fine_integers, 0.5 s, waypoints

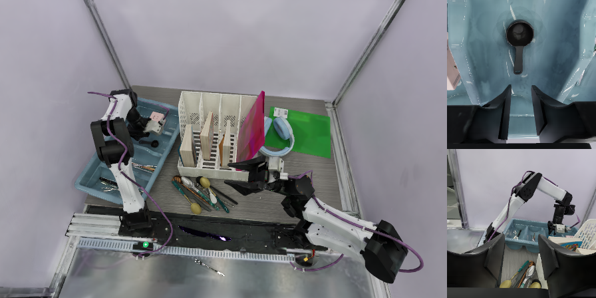R 118 -14 330, 6 92 39, 99 -10 8, 53. L 396 415 72, -5 -15 -99, -99 12 3, 30. Camera -185 -2 978, 51 2 -86, 7 -100 2
11805,-1374,32962,-9194,-9397,-15044,5339,39638,41530,7247,19949,-22375,1224,2998

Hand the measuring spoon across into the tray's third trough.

11787,-1375,32981,-9182,-9397,-15046,5410,34663,41545,17169,21734,-20915,1529,2998
